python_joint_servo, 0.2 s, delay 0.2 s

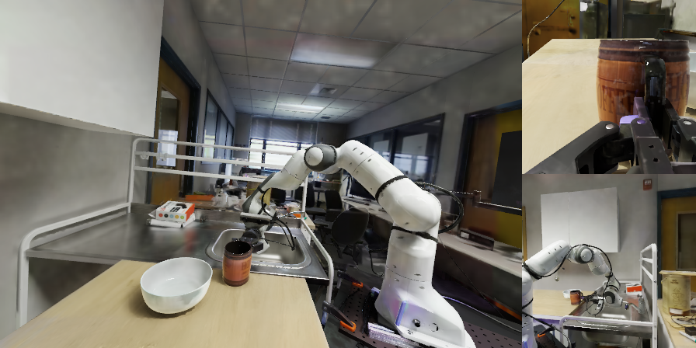R joints -11 52 4 -98 60 75 28, 486 192 62, -41 91 3, 91 41 -1, 15. Camera 90 731 383, 54 -84 -5, -83 -54 9
arm.servo_j([-0.192, 0.907, 0.074, -1.710, 1.051, 1.310, 0.485])
arm.gripper.move(0.015)

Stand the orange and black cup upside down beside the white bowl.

arm.servo_j([-0.180, 0.920, 0.068, -1.698, 1.039, 1.330, 0.475])
arm.gripper.move(0.000)
